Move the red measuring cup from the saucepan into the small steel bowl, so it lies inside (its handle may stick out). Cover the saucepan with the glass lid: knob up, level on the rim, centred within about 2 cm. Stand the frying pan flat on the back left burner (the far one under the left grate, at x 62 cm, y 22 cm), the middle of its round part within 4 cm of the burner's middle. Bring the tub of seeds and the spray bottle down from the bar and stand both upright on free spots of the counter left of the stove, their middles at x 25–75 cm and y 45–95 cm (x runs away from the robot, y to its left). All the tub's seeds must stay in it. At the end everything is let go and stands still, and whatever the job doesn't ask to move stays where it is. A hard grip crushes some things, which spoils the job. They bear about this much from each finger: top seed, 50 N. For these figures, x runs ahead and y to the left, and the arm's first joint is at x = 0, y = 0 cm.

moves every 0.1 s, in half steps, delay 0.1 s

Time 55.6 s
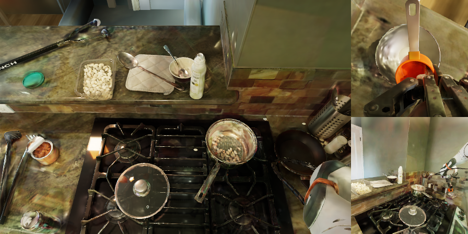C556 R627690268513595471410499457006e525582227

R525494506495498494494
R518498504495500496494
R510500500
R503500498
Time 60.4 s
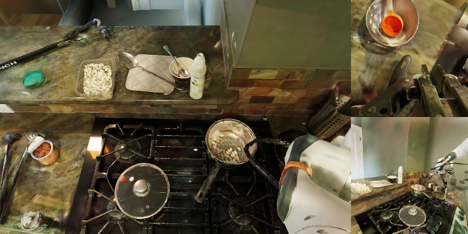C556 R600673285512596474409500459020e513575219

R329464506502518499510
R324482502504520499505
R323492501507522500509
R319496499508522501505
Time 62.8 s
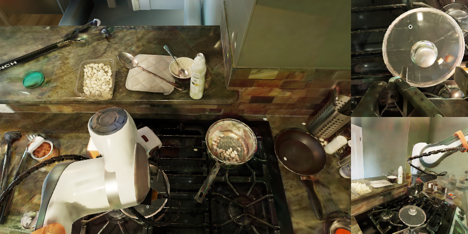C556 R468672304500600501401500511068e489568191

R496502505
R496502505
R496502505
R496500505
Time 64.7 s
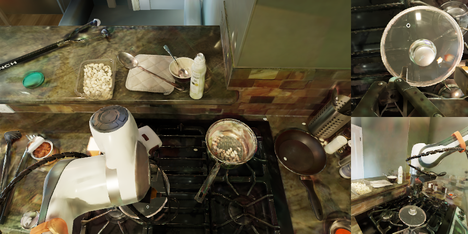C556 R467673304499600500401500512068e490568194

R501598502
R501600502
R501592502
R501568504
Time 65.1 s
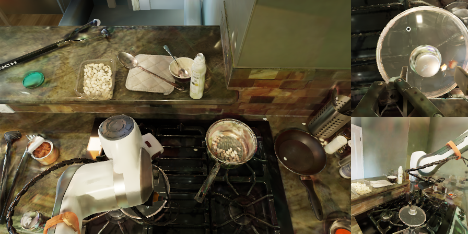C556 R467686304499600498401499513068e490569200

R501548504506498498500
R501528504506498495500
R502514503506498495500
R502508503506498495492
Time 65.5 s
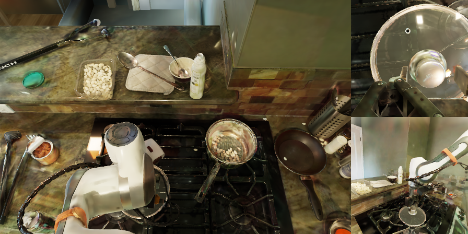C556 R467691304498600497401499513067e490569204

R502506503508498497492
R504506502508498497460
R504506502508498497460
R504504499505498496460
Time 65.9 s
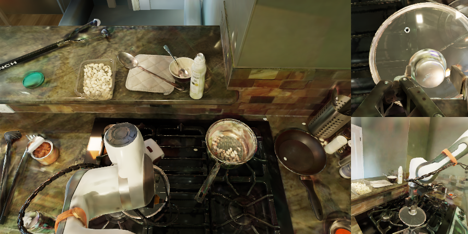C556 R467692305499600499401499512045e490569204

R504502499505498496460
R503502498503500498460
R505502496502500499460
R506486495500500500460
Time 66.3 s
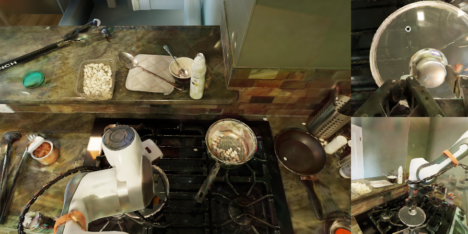C556 R467692305499600501401499512044e489569203

R506472495
R505446496
R505420496
R503408498
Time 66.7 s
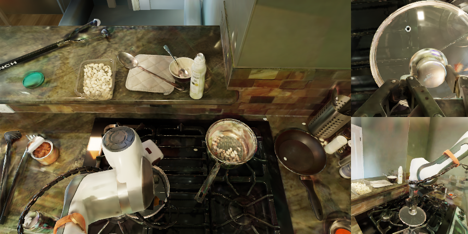C556 R467691305500600501401500512044e489569201

R500404500
R498422504
R497444502
R495460504
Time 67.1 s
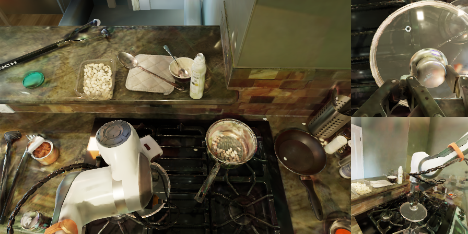C556 R468682304501600502401501512044e489568197

R495468504
R496470505
R495470506
R495472506
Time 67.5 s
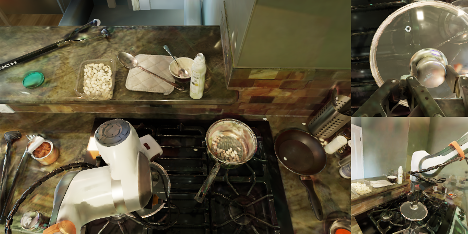C556 R468680304501600501401501512044e489568196

R495480504
R496488501
hold
hold
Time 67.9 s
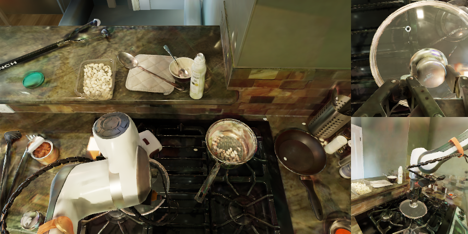C556 R467678305500600500401500512044e489568196

R502504499
R502504499
R500504497
R499504498
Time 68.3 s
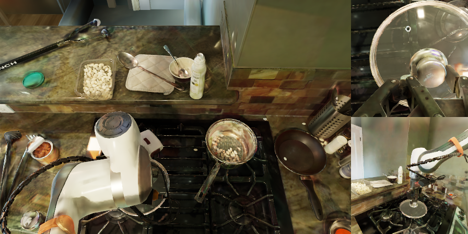C556 R468678305499600500401499512044e490568196

R499504498
R499504498
R499504498
R499504498
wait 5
R514486509
R530472517
R565440533
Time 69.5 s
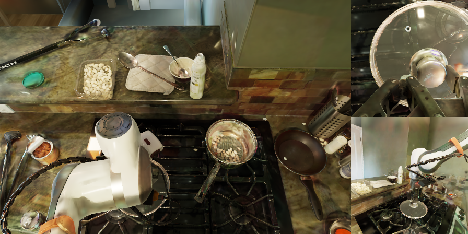C556 R469678305499600500401499512044e490568196

R595410549
R623392560500504497490
R641386567499508496490
R653408573498518494490
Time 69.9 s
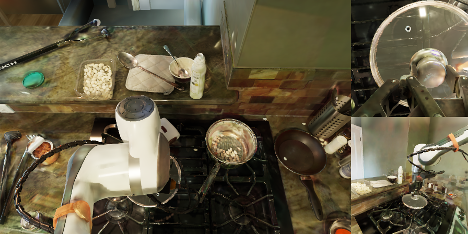C556 R482666312497600502401497514044e492568196

R661432577496528495490
R665468586494540495490
R670496592494548495490
R671512597491554494490
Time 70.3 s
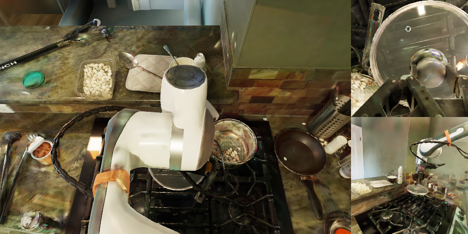C556 R508657323497600504406496533044e495569204

R672516598491560494490
R670516600491562494490
R670512600491564494490
R654516592492558496490
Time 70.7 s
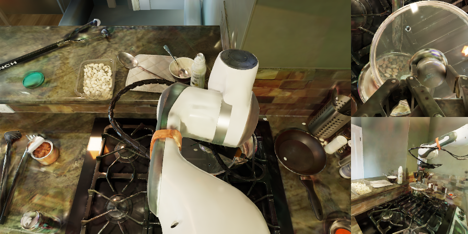C556 R529658333498600503417496556044e500572216

R638520584492552496490
R593540560492536496490
R554554542493524498490
R522554526493514498490
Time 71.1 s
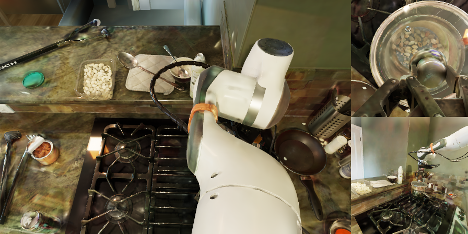C556 R546662341499600502429498570044e505577227

R509546518496510498490
R508528517498508497490
R508516517500506497490
R506510515500506497490
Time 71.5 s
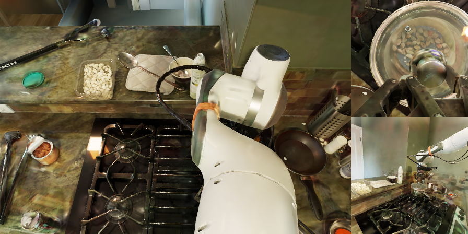C556 R546668341498600500430499571044e506578231

R506508515500506497490
R506508515500506497518
R506508515500506497518
R505508514500506497518
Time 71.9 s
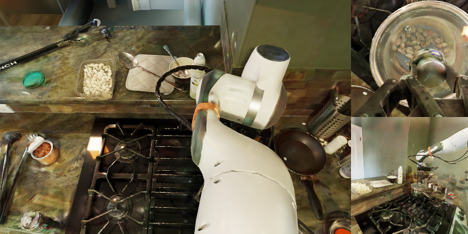C556 R546667342499600500431499572049e507579231

R504508509500504497512
R502514503
R504514499
R505512496
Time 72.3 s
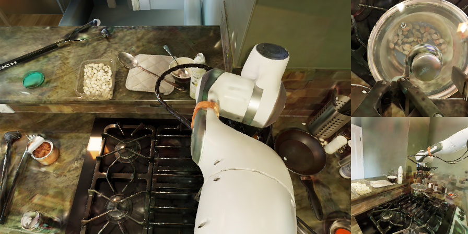C556 R546668344499600501432499573062e507579232

R505506496
R503500498
R502496496
R500496497
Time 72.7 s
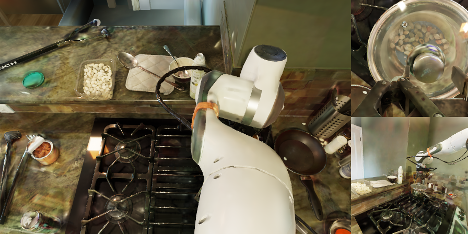C556 R547669344500600500432500573062e507579232

R500496497
R499496498
R498498497
R498498497
R498498497
R499498496
R499498496
R499498496
R499498496
hold
R499500496
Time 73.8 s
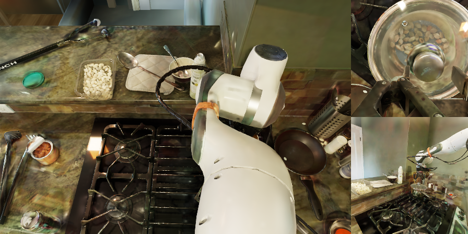C556 R547668344500600501432499573062e507579232

R499502496
R499502496
R499502496
R498480497
R498456497
R526430488
R557412479
R605432466
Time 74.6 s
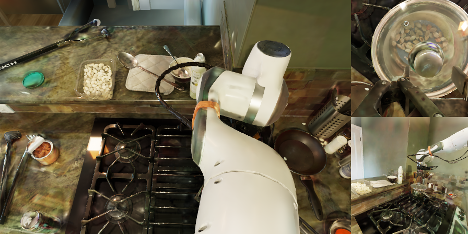C556 R549662342501600502433499574062e507578230

R642464458
R663496454497496502500
R669516455495496504500
R665532463500496507500
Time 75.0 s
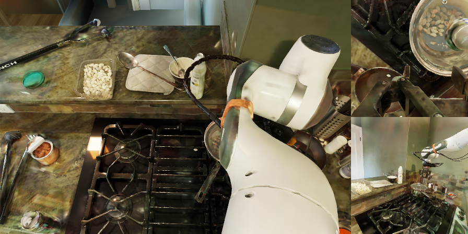C556 R571657333502600502434500575062e512578228

R660542470504498509500
R653558477512502516495
R654570484520506517495
R650588490527510520488
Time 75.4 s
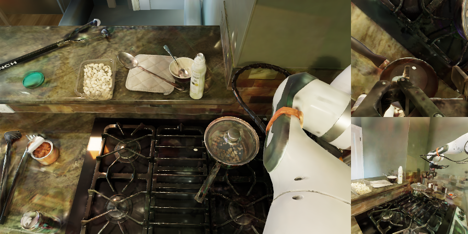C556 R594663324497600504437495577057e520582230

R647600492531514522492
R641610494535516524487
R638616496538518524494
R634618499540518523489
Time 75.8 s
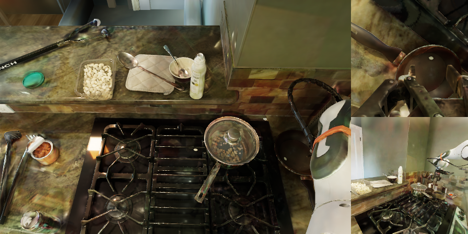C556 R617680317486596522448474582043e533589231

R633616500540518523494
R612596509536514518491
R593576517530510513500
R563546527520504507500
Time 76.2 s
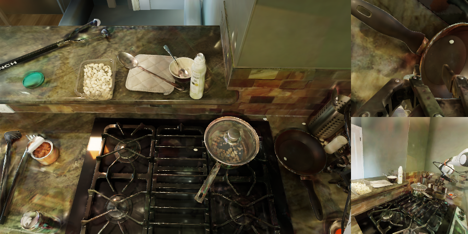C556 R630694312480591536459458581033e543597231

R538520537514500502500
R520504540510498500500
R510498537509496498500
R510500530507498500500
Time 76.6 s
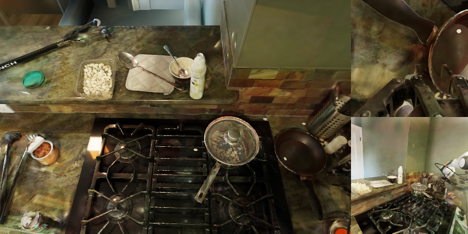C556 R633696314479590539461455580033e548601231

R511504524507498500500
R509508518
R507508512
R505506506
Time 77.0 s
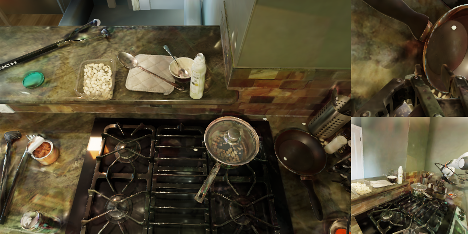C556 R634696316479588542460453579033e549603232

hold
hold
R498496497
R496496495
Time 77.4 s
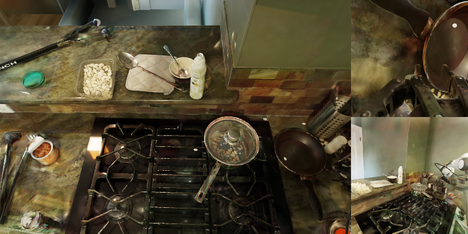C556 R635696317479588542460453578033e549604232

R496498495
R496498495
R496498495
R496498495
R495498496
R495498496
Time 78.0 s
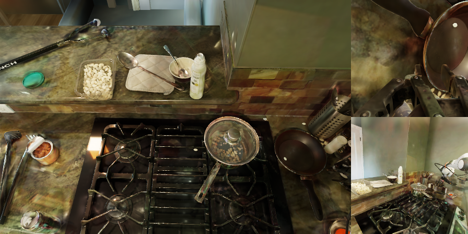C556 R635697317479588542460453579033e549604233

R495498496
R496498498
R492516506
R488536514500498500500
R484558525
R485578534500496500500
R492582536
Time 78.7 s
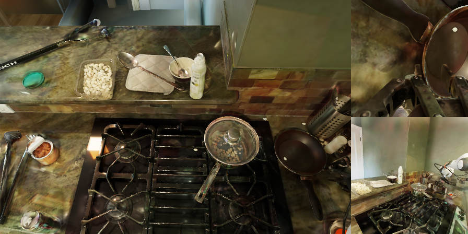C556 R631702319476588541459453578033e549606234

R496578535
R504560532
R509544528504502495500
R512526523504502495500
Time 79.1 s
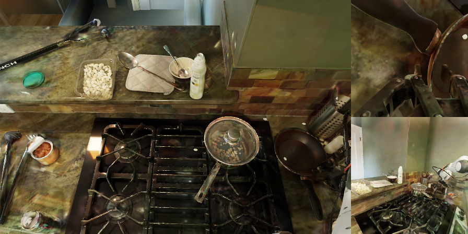C556 R629710321476588540458453578033e550609236

R514516519504502495500
R516510518504502495492
R516510515505502496492
R515510516505502496468
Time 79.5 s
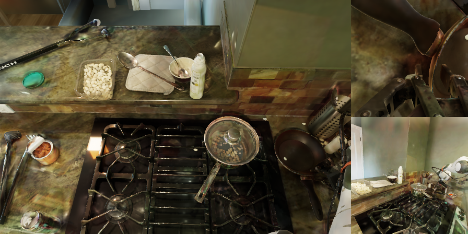C556 R629711322476589540458454578025e550609237

R515510516505502496474
R514510515503502498477
R512508509502502499487
R508504504
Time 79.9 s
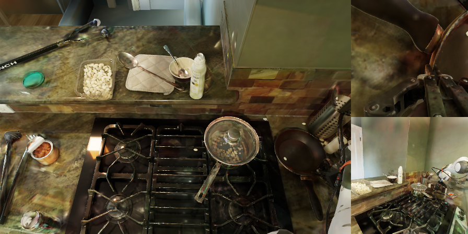C556 R630712324478588541458453578004e551610237

R506502501
R503476500
R502452499
R502428499
